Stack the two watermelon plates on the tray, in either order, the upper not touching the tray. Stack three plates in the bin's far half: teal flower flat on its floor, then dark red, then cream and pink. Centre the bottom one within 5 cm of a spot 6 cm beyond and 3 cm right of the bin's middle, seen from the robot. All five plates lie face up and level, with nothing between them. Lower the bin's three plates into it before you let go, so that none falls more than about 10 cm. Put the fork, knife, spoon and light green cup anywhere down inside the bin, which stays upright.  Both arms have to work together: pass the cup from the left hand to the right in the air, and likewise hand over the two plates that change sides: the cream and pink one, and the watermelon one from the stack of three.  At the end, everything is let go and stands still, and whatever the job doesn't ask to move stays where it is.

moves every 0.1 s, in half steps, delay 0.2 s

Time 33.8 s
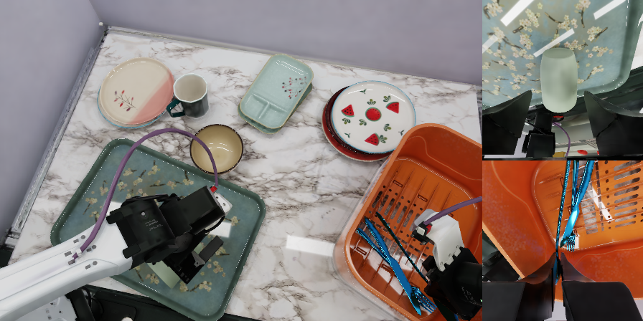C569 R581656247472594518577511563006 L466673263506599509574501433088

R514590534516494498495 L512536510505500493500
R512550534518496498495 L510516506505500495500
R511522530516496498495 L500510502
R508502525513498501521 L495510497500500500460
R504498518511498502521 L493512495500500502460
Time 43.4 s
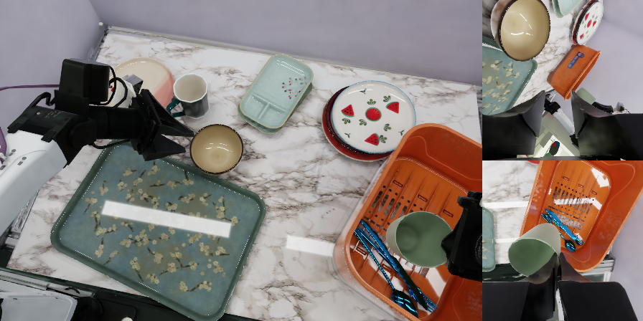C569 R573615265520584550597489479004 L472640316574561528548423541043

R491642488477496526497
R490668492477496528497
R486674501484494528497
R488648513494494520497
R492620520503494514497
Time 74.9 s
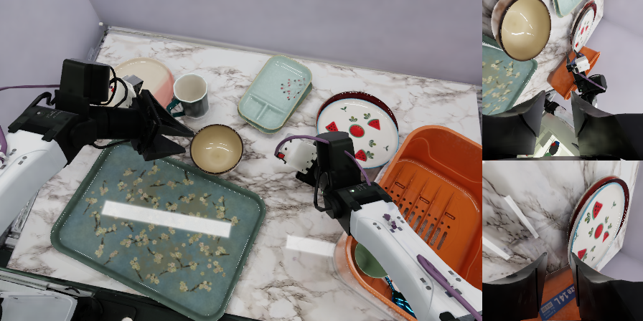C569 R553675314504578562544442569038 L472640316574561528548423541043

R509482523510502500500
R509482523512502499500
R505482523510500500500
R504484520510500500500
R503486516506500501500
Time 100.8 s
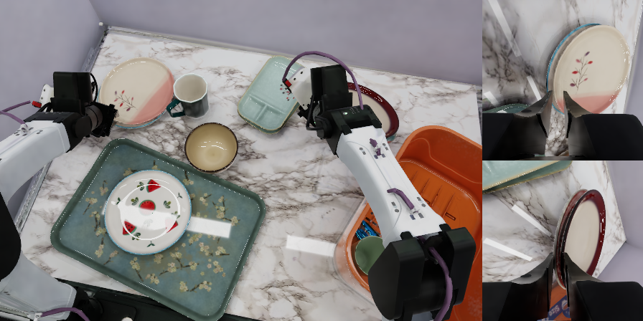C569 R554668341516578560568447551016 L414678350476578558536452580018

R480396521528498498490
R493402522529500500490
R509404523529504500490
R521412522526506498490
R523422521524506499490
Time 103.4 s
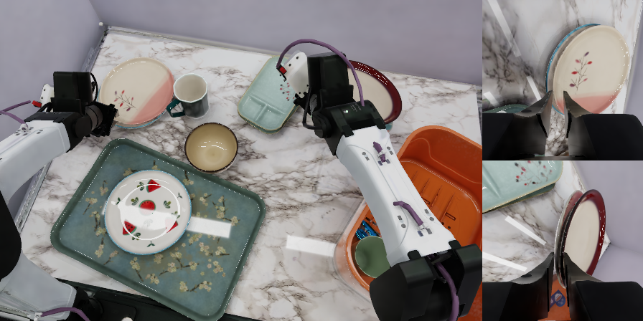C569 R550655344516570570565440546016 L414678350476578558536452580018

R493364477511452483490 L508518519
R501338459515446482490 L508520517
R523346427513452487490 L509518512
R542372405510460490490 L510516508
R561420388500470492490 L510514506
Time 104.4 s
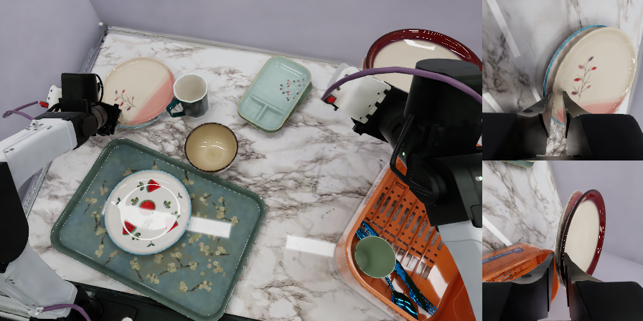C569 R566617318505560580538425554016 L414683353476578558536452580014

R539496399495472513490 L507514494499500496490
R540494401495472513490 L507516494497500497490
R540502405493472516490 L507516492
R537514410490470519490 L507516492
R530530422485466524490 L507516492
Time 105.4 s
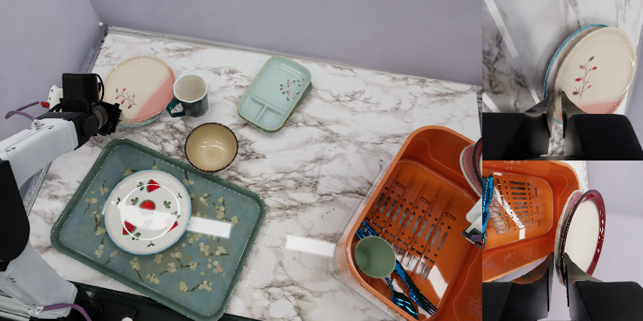C569 R598613268503572569540436565016 L415683354476577559535450579011

R454496551514464528490 L503514487
R461492556516470527490 L503512487
R465492553514474528490 L501512487494502501491
R466494551514478528490 L501512487494502501491
R468494550514478528490 L501512487494502501491
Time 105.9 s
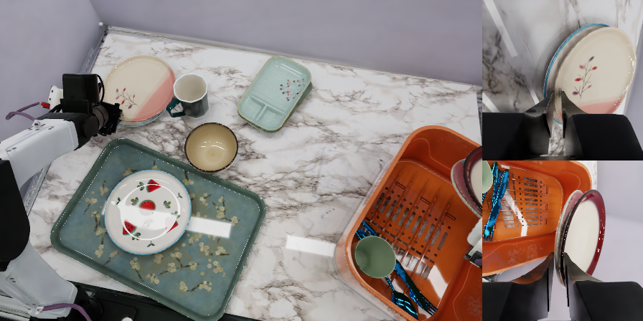C569 R597615265497575567536439570016 L415683355476577559534450579011

R467498544512480528490 L501512487494502501491
R469498536511482524490 L501512487494502501491
R469492527513484520490 L501512487494502501491
R469484519516488515490 L501512487494502501491
R472482514515488513490 L501512487494502501491
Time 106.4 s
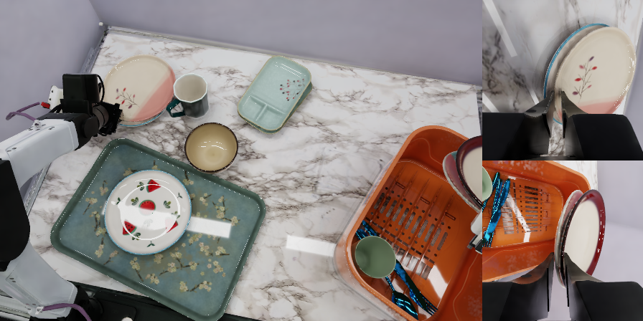C569 R596617269490574566537441572016 L415683355476577560534449579011

R476482511512490510490 L501512487494502501491
R480484511512492508490 L501512487494502501491
R485486507509494504490 L501512487494502501491
R489488507507496503490 L501512487494502501491
R495490505 L501512487494502501491
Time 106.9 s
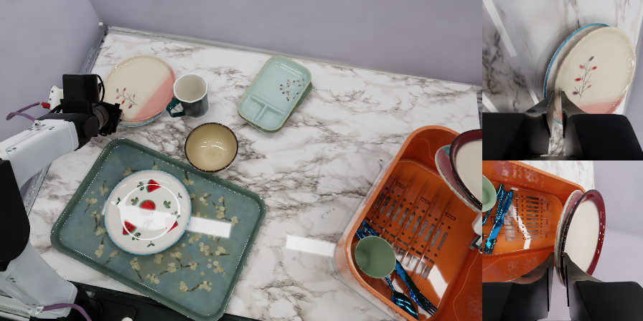C569 R594616270483571568538441571016 L415683355477577560534449579011

R498492502 L501512487492502502491
R498492502 L501512487492502502491
R500494502 L501512485492502502491
R500494502 L501512487492502502491
R500494502 L501512487494502501491
R501496504 L501510487494502501491
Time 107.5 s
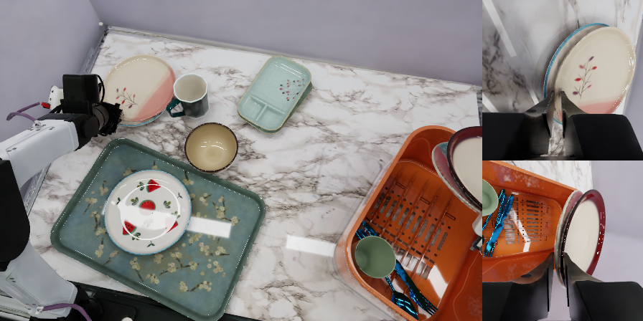C569 R592615271481570569538440571016 L415683355477577560534449579010

R503498503 L500510490
R503498503 L500510490
R505498503 L500508490
R503498505 L500508490
R503498503 L500510490
R503498503 L500510490
R505498503 L500510490
R505498503 L500508490
R505498503 L500508490
R503498505 L500508490
R503514503500500500490 L500496492
R503530503498500500490 L501484494
R505566503493500504490 L501472496
R503602503487500507490 L502458498
R503634505482500510490 L500448500
R503650505478500511490 L500438502
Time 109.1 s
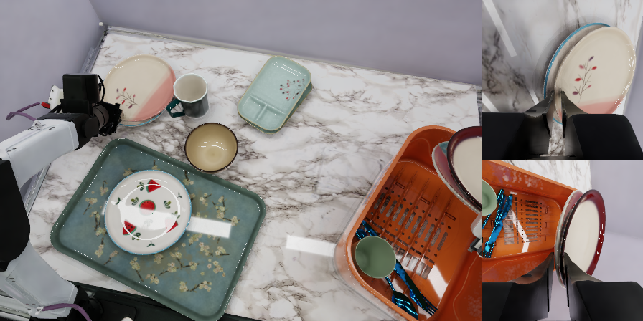C569 R592617271482569570538439570016 L415683355477577559534449579010

R507648511481500508490 L499442504
R511644514485500505490 L499446504
R511632514490500500490 L491442498506500501492
R511628512492502500490 L487438488508500500492
R504618501494502499490 L480434482511500502492
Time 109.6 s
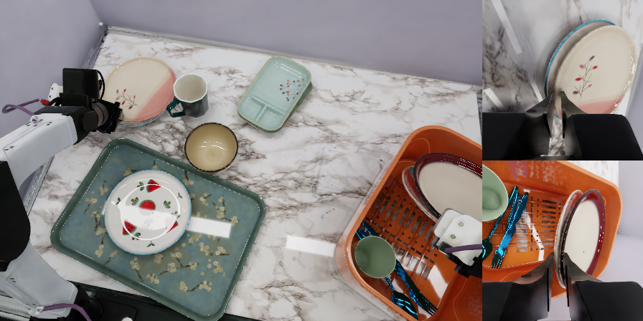C569 R592640271476574563541449576016 L416682353477580555535454582010

R498612492492502500490 L474432475513500501492
R494606483492502500490 L471434472513500501493
R490600475492502500490 L469438472513500503495
R487594470490502500490 L466442475513500503495
R481598461486502503490 L464446475513500505495
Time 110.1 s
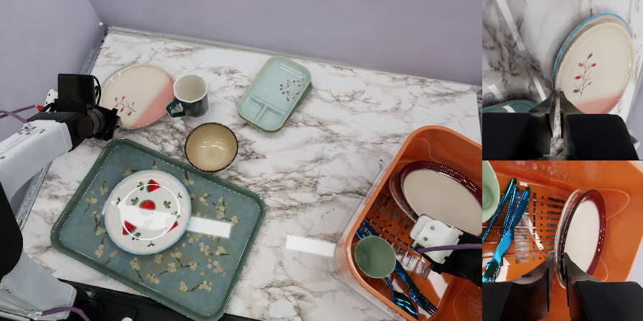C569 R593656272477573564540447575015 L416681347479582553535456583006

R479586460481502506490 L466460483515500505495
R479578460477502509490 L467472491515498505495
R479568460476502511490 L472474502513498505495
R478568458476502511490 L473472508511498506496
R478568458476502511526 L473470508510498506520
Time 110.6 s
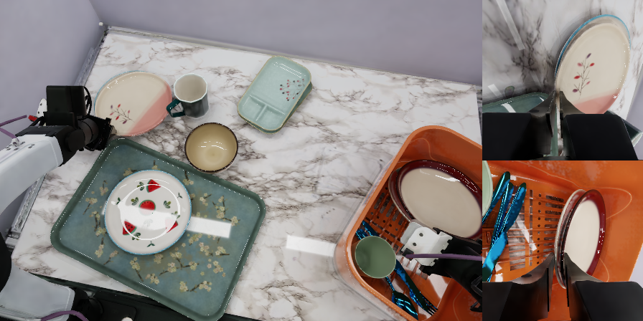C569 R594660273480571568538442572015 L414680341480581555535454581006

R478566458476502511526 L474472504508498507520
R478562458476502511523 L474472504517496502531
R478558456472504514500 L477464515530496497515
R486526448476504513500 L483464514528496498510
R495498440478504511500 L493464516522498497500
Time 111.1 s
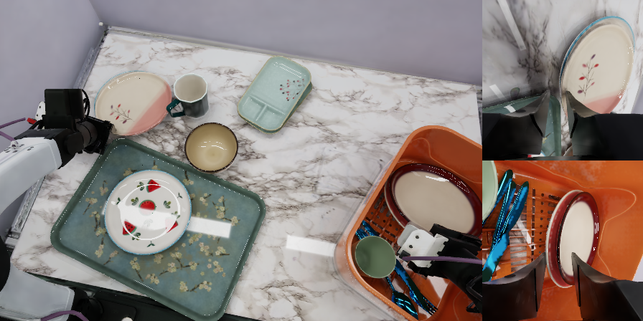C569 R593663272480571568537442572041 L412681340479581555535454581032

R479450433484500512500 L498462519518500498500
R465400436492496512500 L498462521516500498500
R413380458502486518500 L498462519516500498500
R364400467500478529500 L498462519516500498500
R324438482496474536500 L498462519516500498500
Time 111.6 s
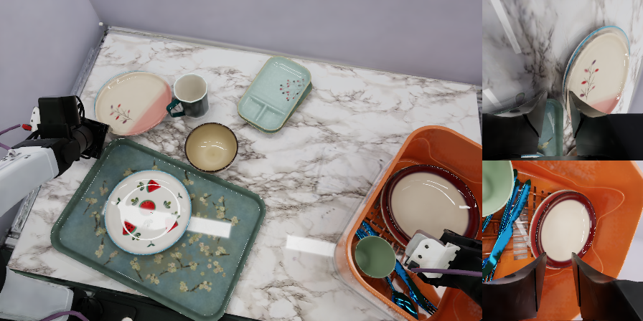C569 R593651269481569570533437570041 L410681339478578558534450580037

R310454493493474541500 L500464520514500499500
R319462505495480540505 L500468520512500499500
R338462518498488535505 L498474521511500502500
R350472533502494528500 L496478519511498502500
R354484545506498525500 L496482517509498502500
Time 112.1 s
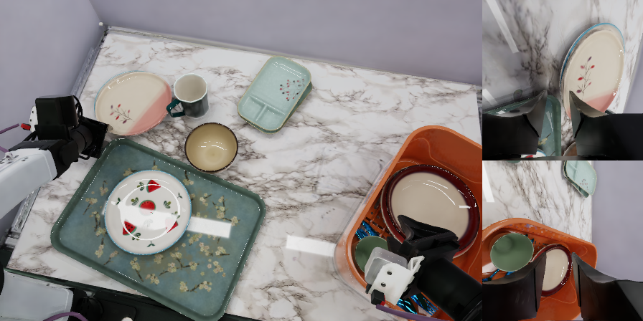C569 R558632271453554570519429568043 L411679339480577560534448578037

R359502556509500523500 L495484515506498501500
R364522563508500519500 L496488511
R397536562503506514500 L498490509
R424534556500510510500 L497492507
R472528539497516507500 L497496503
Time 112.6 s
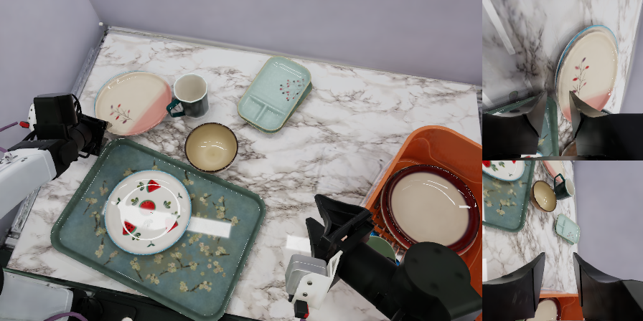C569 R523624278432536564516422560045 L411678341480575563534446577037

R497520523495516505500
R513530513488516501500
R516546509481516498500
R517554504478514495500
R517556504478514495500
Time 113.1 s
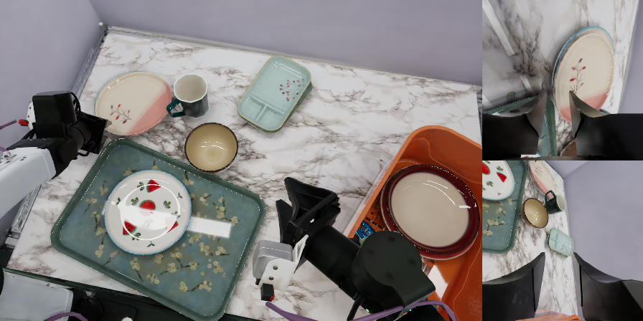C569 R514622283430526566520418553045 L411677341480575563534445576037

R515554503478512495500
R510548500482508494500
R507532496487504495500
R503516495493502497500
R501506496
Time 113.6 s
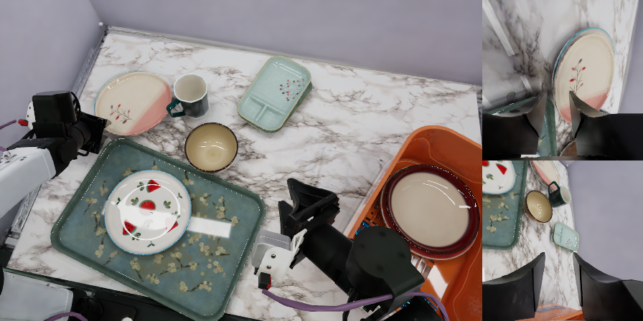C569 R516627284434532568522422558045 L410677341479575563534445576037

hold
hold
R498494498
R498494500
R498494500
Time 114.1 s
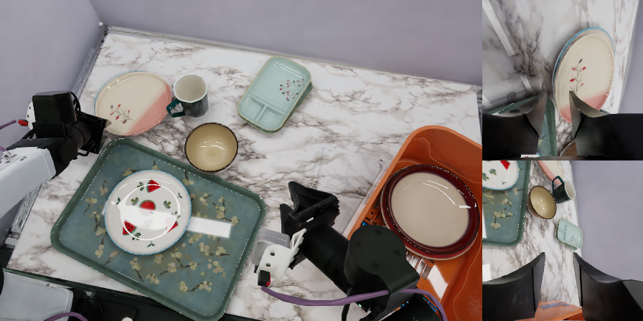C569 R516629284435534568522423560045 L410677341479575563534445576037

R498494500
R498494500
R498494500
R498494500
R500494500 L506504501505500495494
R500494500 L512508499510500488494
R500494500 L518512498515500482488
R500494500 L525518492516500478492
R500496500 L523516491512502481485
R500496500 L520508498509502486489
R500496500 L515500501508502490492
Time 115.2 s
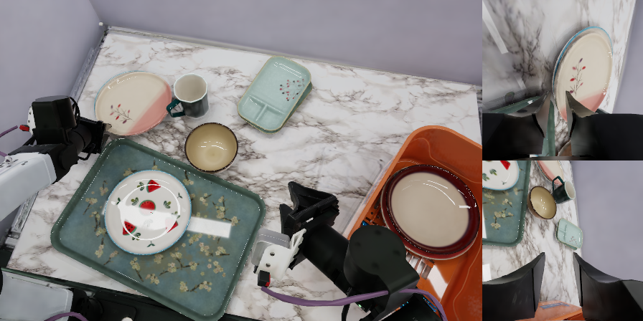C569 R516629284435534568522423560045 L411678341482573566530440575024

R500496500 L512502499505502495500
R500496500 L511506495503504495500
R500496500 L511508493501504496500
L509508494
L507506494502502498486
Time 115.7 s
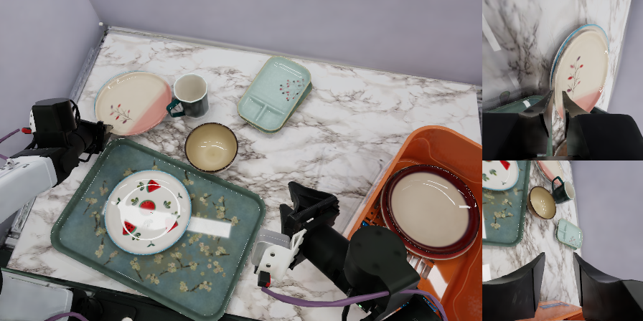C569 R516629284435534568522423560045 L412678341484572568527437573015

L503502497502502498486
L502502500500500500493
hold
L498486502
L498474500
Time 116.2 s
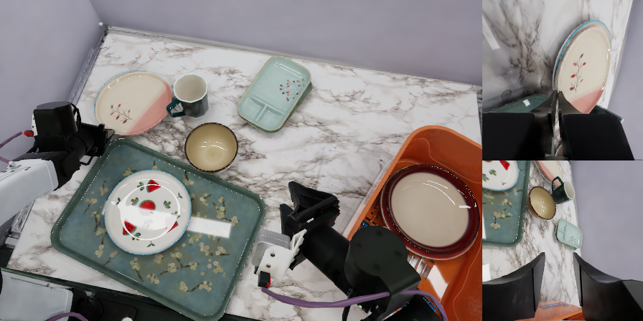C569 R516629284435534568522423560045 L413679340486571568527436572004

L489472496
L480468492
L470474494
L464482494
L470494496
L479508498
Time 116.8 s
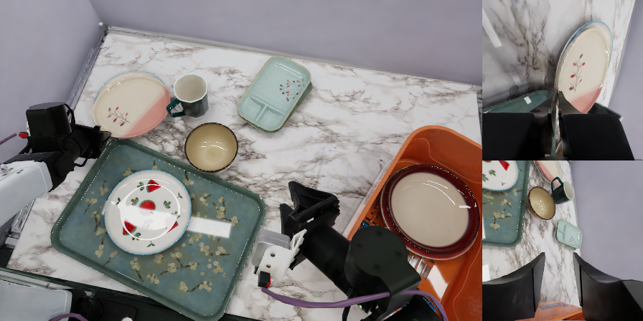C569 R516629284435534568522423559045 L411677338487573567527438573004

L484508502
L486506503
L488504503502498502516
L486504503500498502516
L488504501500498502514
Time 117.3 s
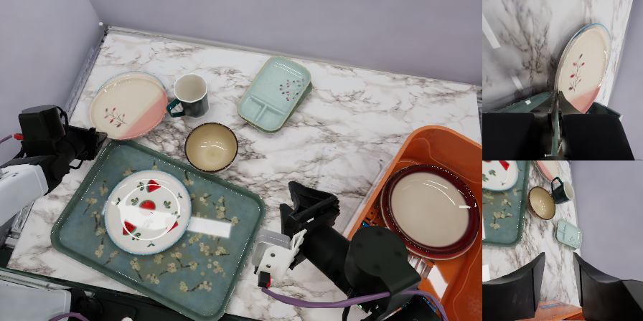C569 R516629284435534568522423559045 L410677337488572569528436572004

L493508497
L502510498
L501510496
L501510496
L501508496497502507500
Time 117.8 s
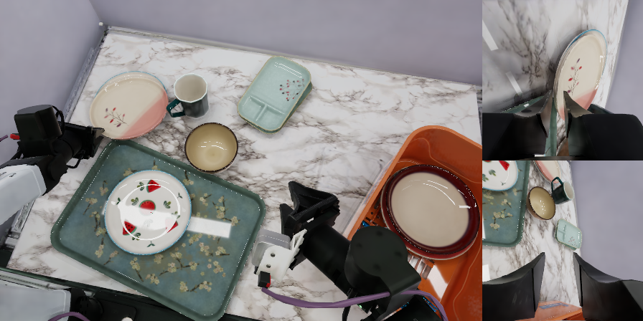C569 R516629284435534568522423559045 L408676338486570570527435571018

L501506496497504513500
L501502496498506519508
L499498496499506523508
L502496498500506518506
L502494500501504514500
L498490502502502510500
L498488502502502508500
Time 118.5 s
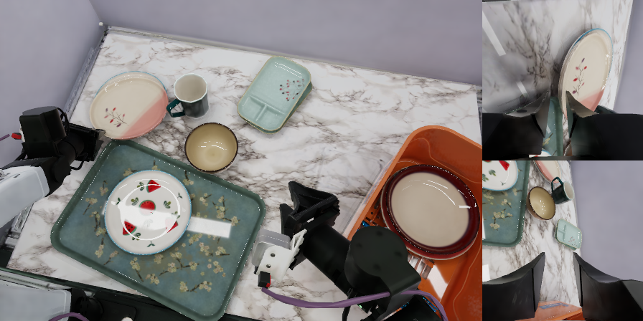C569 R516629284435534568522423559045 L407678337483571569532438572026

L500490502503502505500
L502490502503502505500
L502490502
L502490502
L500490502
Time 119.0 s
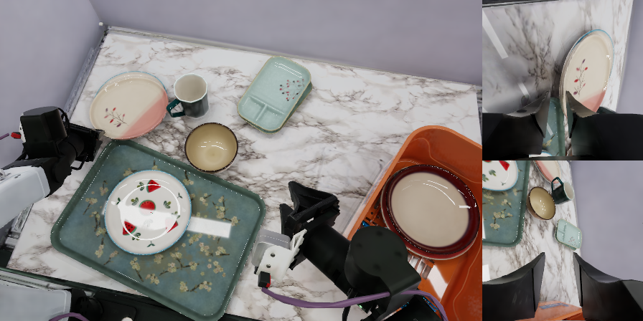C569 R516629284435534568522423559045 L407678337481570569535439572026

L498494502
hold
hold
hold
L506504507496506499500
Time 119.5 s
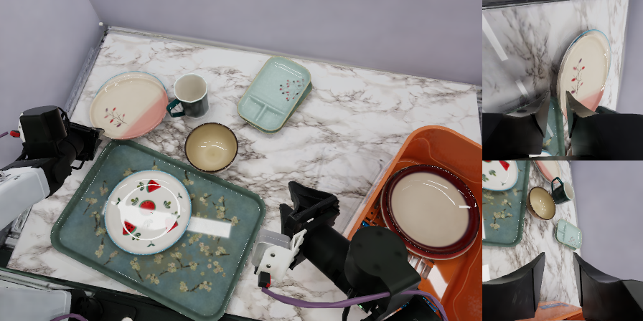C569 R516629284435534568522423559045 L407677337480569570536439570026

L509506514494510499500
L513512520494510499495
L517520523495510497495
L516524517493508497500
L513522512495506497500
L509510512497504497492
L507506513499504496492
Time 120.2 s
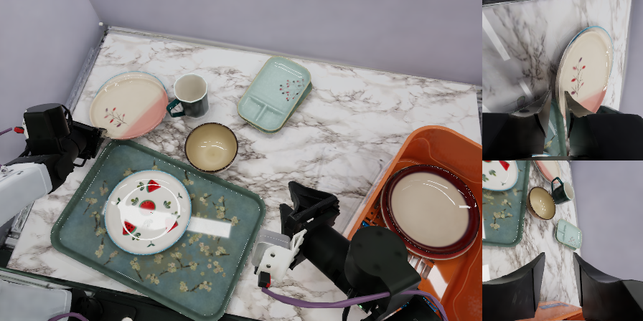C569 R516629284435534568522423559045 L408678339482570569539440570022

L507506513499502496494
L507506513
L505504511
L504500509
L503498505500502498486
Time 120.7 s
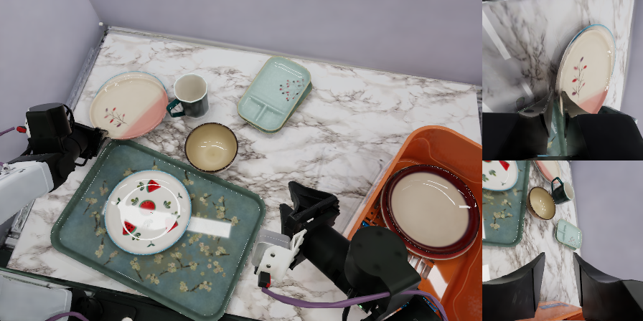C569 R516629284435534568522423559045 L409679339483571569539441571014

L502500502500500500486
L500502500500500500492
L500502500500500500492
L500502500500500500492
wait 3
L499488496
L499472494
L497446486500496500492
L493420479500492500492
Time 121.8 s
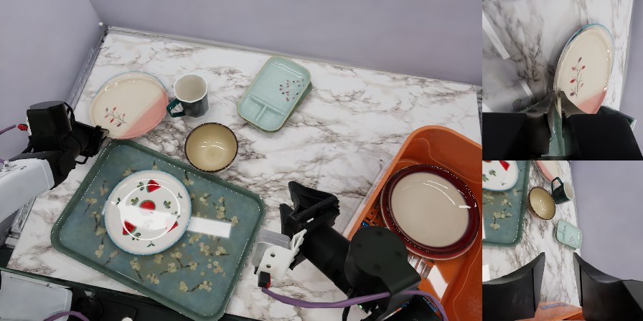C569 R516629284435534568522423559045 L409679340484571569539440570009

L491390469502488500492
L487366468506484501492
L485348470510482500493
L483342471510480500494
L490328475520484496494
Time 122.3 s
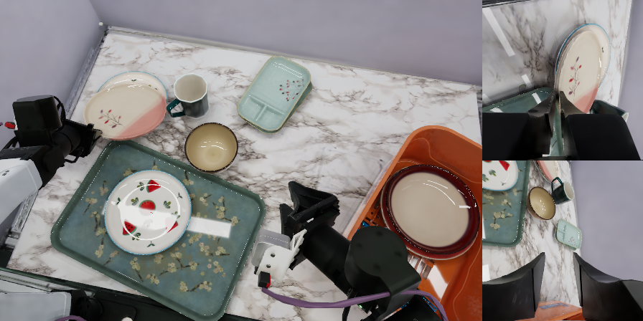C569 R516629284435534568522423559045 L408670335481574564538445574007

L496310482530486495495
L521306485539496493495
L546310486543504490495
L579332487541516491495
L604350487537526492495
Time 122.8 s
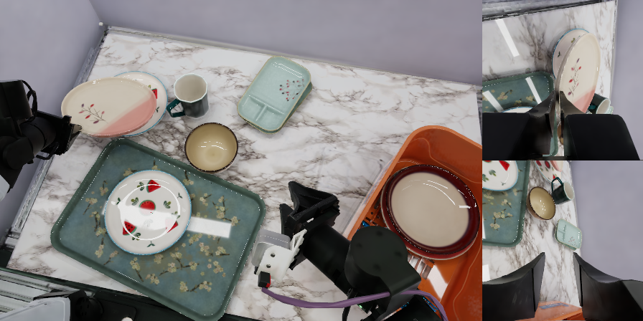C569 R516629284435534568522423559045 L408648328478574564536446576007

L622374487531532493495
L628388488528534496495
L629400490526536498495
L627406492525536501495
L622416497523534503495
